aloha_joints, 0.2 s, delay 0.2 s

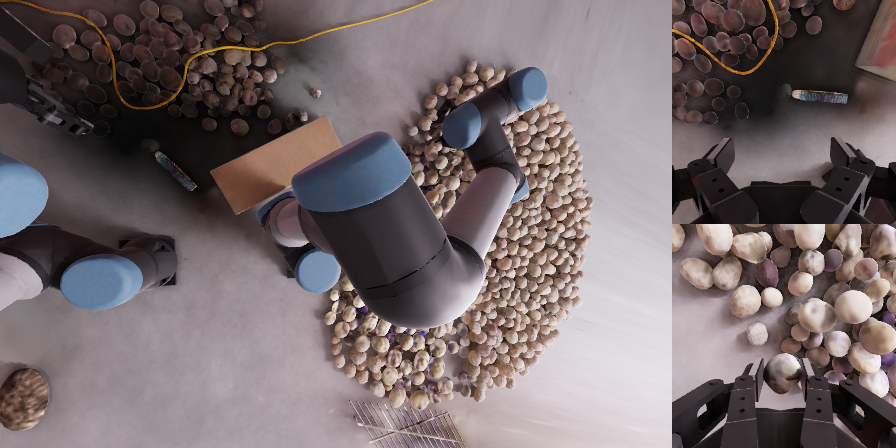R joints -238 -80 109 -119 -90 18, 387 -601 154, 0 0 -100, -97 -23 0, 32. L joints -205 -117 116 -89 -91 16, 324 226 309, 0 -1 -100, -66 -75 1, 85. Camera 153 -123 854, -5 -23 -97, 0 -97 23
[-3.574, -2.049, 2.031, -1.560, -1.583, 0.286, 1.00, -4.162, -1.394, 1.895, -2.072, -1.570, 0.318, 0.38]

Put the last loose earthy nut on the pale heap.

[-3.574, -2.049, 2.031, -1.560, -1.583, 0.286, 1.00, -4.351, -1.251, 1.728, -2.048, -1.570, 0.129, 0.00]
